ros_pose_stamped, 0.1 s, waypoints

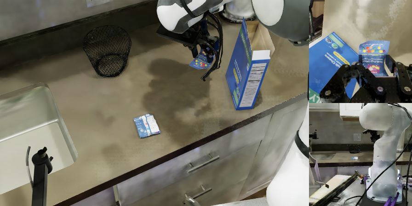R 545 63 138, -2 -29 -96, 77 61 -20, 55. Camera -243 352 824, 66 -11 -74, -16 -99 0
pose: {position: {x: 0.5450, y: 0.0626, z: 0.1383}, orientation: {x: 0.421, y: 0.896, z: -0.136, w: 0.050}}
gripper: {position: 0.0549}

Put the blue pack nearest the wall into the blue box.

pose: {position: {x: 0.5401, y: 0.0330, z: 0.1983}, orientation: {x: 0.473, y: 0.848, z: -0.203, w: 0.122}}
gripper: {position: 0.0149}
